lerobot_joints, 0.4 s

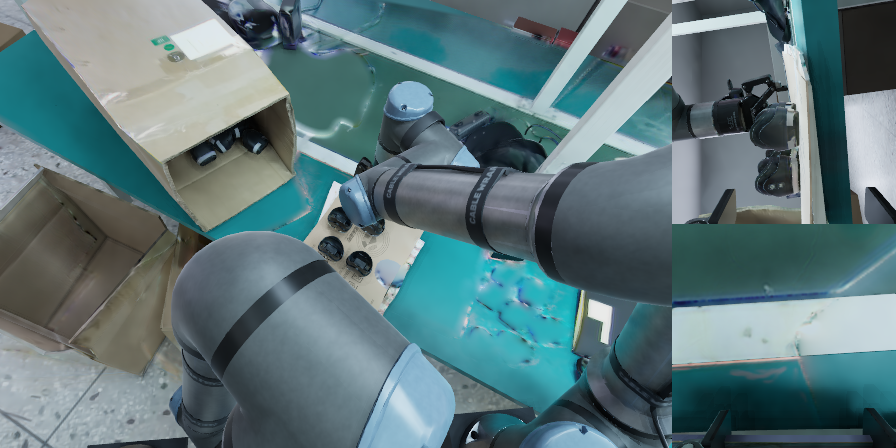R joints -62 -114 -114 -42 90 64, 534 -172 13, 0 0 -100, -59 -81 0, 88. L joints -140 -137 -154 -66 -116 -82, 258 -25 18, 91 -40 5, 9 10 -99, 87. Camera 75 0 768, 47 -7 -88, -8 -100 4
{"right_j1.pos": -62.2, "right_j2.pos": -113.5, "right_j3.pos": -114.1, "right_j4.pos": -42.4, "right_j5.pos": 90.0, "right_j6.pos": 64.0, "right_grip.pos": 100, "left_j1.pos": -139.7, "left_j2.pos": -136.9, "left_j3.pos": -153.6, "left_j4.pos": -66.3, "left_j5.pos": -116.1, "left_j6.pos": -81.5, "left_grip.pos": 99}

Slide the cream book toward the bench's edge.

{"right_j1.pos": -61.0, "right_j2.pos": -112.7, "right_j3.pos": -115.4, "right_j4.pos": -42.1, "right_j5.pos": 90.1, "right_j6.pos": 65.0, "right_grip.pos": 100, "left_j1.pos": -139.9, "left_j2.pos": -139.4, "left_j3.pos": -152.3, "left_j4.pos": -64.3, "left_j5.pos": -118.1, "left_j6.pos": -86.1, "left_grip.pos": 99}
